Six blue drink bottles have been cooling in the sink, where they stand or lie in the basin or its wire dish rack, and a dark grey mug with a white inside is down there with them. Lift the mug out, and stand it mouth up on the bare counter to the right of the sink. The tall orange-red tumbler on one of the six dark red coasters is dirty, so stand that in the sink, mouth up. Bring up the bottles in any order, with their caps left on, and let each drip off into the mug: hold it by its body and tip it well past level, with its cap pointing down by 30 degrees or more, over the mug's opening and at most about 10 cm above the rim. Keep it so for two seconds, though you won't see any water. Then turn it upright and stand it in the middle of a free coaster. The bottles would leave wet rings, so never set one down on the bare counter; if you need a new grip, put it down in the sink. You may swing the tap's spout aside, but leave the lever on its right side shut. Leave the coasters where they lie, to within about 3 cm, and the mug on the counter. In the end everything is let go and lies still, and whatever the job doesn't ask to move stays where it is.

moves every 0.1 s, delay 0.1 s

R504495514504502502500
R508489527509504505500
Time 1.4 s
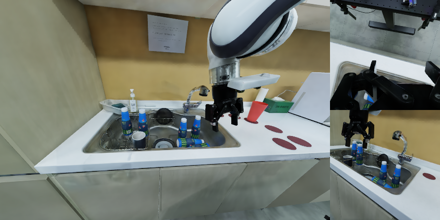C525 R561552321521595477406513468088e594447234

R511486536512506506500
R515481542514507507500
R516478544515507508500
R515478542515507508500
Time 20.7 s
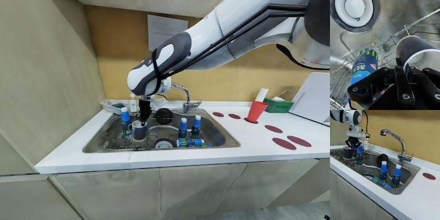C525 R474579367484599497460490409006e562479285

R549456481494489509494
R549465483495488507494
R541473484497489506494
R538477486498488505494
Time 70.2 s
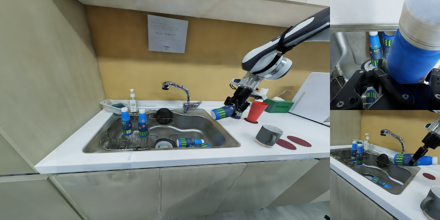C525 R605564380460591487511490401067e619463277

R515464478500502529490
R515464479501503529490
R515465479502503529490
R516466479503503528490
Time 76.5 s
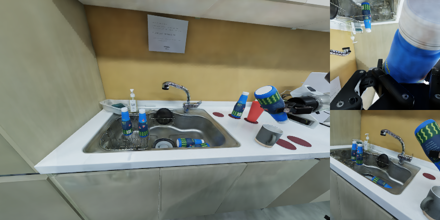C525 R627539353401516499500491400067e645468266

R500502511501499492490
R501504521502498484490
R501504530502497478490
R502503536502496475490
R502502539502495473490
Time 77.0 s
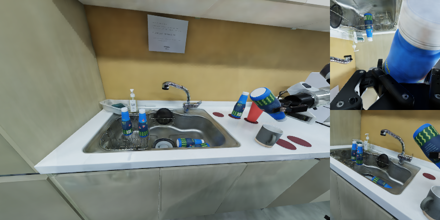C525 R626541357404529497500492400067e642467267

R503503540503495473490
R505505541503496472490
R506506541503496473490
R507506542503496473490
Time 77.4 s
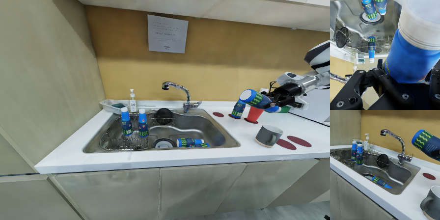C525 R626542368419558493504494400067e635465270

R507506542504496473490
R507506543504497473490
R507506543504497473490
R507505542504497473490
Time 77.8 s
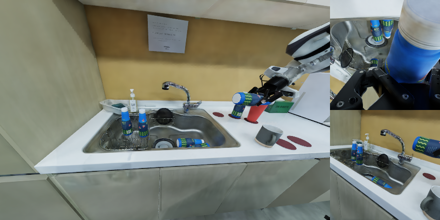C525 R627544379439579492508496400067e629465274

R507506542504497473490
R507506542504497473490
R507507542504497474490
R506508543504498475490
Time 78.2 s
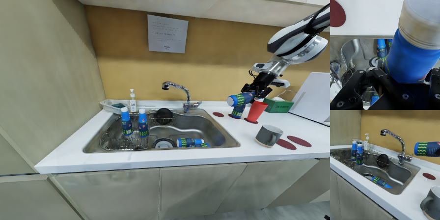C525 R627544389465593493512497401067e623465278

R506510544504498475490
R506512545505498476490
R506514547505498475490
R506516547505498475490
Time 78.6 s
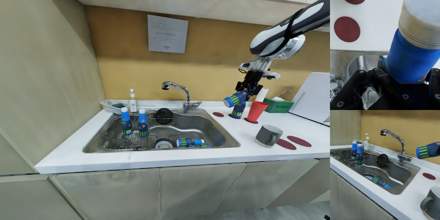C525 R628544397488599496514498401067e618466282

R506517548505497475490
R505518548505497476490
R504518548506497476490
R505519548506498476490
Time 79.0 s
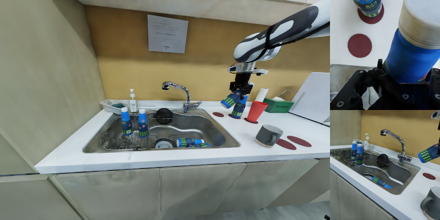C525 R629546409519598502518499402067e612470288

R504520547506498475490
R504520547506497475490
R503521547506497474490
R503521546507497474490
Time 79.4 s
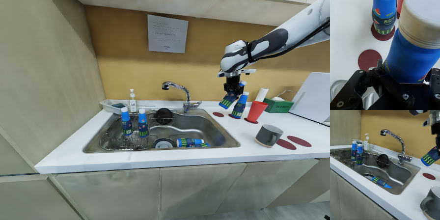C525 R630549418541591507520499402067e606475293

R503522546507497474490
R502523545507496474490
R502531540507497477490
R501537535506497481490
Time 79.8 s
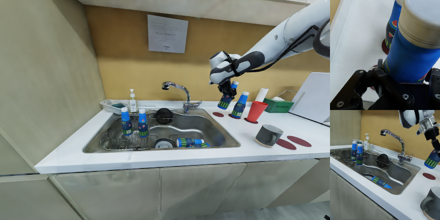C525 R631552427563576514524499403067e599482299

R502539529505498485490
R502536525504498488490
R502529521503498491490
R501525517503498494490
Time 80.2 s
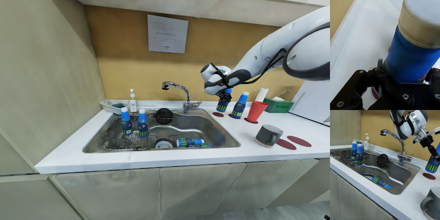C525 R631559433574565518525498403067e595490304

R500523514502499497490
R499522511
R499519510
R499519509
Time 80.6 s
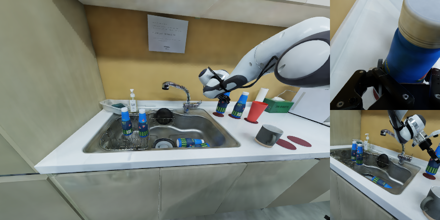C525 R631563434576562519526498403067e594493305

R499521509
R499520509
R499521509
R499521508
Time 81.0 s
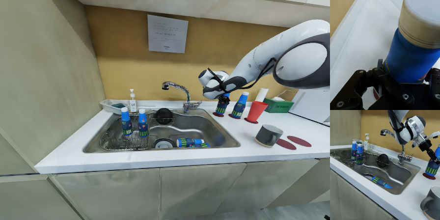C525 R631565434576562519526498403067e594494306

R498519508
R498517508
R498515508
R498514508
